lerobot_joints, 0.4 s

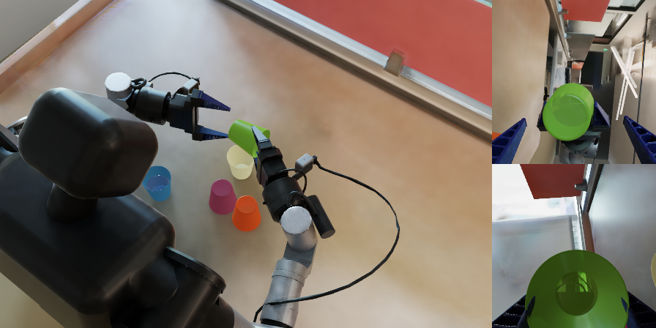R joints -17 -28 14 -94 -105 37 -75, 470 -38 212, 62 78 -10, -9 -6 -99, 77. L joints -27 33 -16 -74 127 54 90, 467 48 220, 41 -91 -4, 11 0 99, 102. Camera -126 -432 1300, 42 29 -86, 57 -82 0
{"right_j1.pos": -16.8, "right_j2.pos": -28.0, "right_j3.pos": 13.5, "right_j4.pos": -94.4, "right_j5.pos": -104.9, "right_j6.pos": 36.8, "right_j7.pos": -74.9, "right_grip.pos": 74, "left_j1.pos": -27.4, "left_j2.pos": 33.4, "left_j3.pos": -15.8, "left_j4.pos": -74.3, "left_j5.pos": 127.2, "left_j6.pos": 54.3, "left_j7.pos": 89.6, "left_grip.pos": 99}

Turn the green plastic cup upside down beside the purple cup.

{"right_j1.pos": -16.3, "right_j2.pos": -25.4, "right_j3.pos": 13.4, "right_j4.pos": -94.5, "right_j5.pos": -106.1, "right_j6.pos": 35.9, "right_j7.pos": -75.5, "right_grip.pos": 68, "left_j1.pos": -28.7, "left_j2.pos": 32.1, "left_j3.pos": -17.1, "left_j4.pos": -73.9, "left_j5.pos": 126.3, "left_j6.pos": 53.0, "left_j7.pos": 89.2, "left_grip.pos": 100}
